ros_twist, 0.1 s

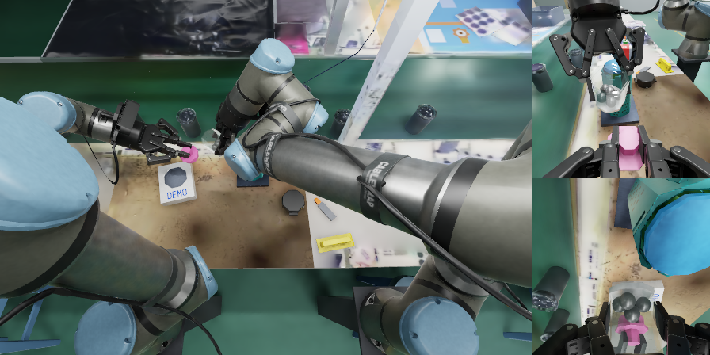R 446 147 156, -9 49 -87, -98 -20 -1, 53. L 426 234 156, -7 -87 -49, -100 8 -1, 25. Camera 72 7 749, 41 1 -91, 0 -100 -1

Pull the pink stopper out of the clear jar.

right_twist: {linear: {x: -0.008, y: -0.020, z: 0.070}, angular: {x: -0.01, y: -0.29, z: 1.11}}
right_gripper: {position: 0.013}
left_twist: {linear: {x: -0.016, y: -0.097, z: -0.222}, angular: {x: 0.20, y: 0.01, z: -0.20}}
left_gripper: {position: 0.000}
